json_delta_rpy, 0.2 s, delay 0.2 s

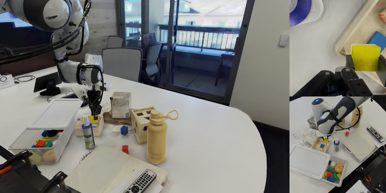R 588 123 122, -10 6 -99, 40 91 1, 33. Camera 7 -536 648, 78 45 -44, 50 -87 -1

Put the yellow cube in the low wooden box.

{"arm": {"position": {"x": -6.8, "y": 9.7, "z": -5.5}, "rotation": {"roll": -0.3, "pitch": 0.0, "yaw": 13.2}, "grip": 0.00}}
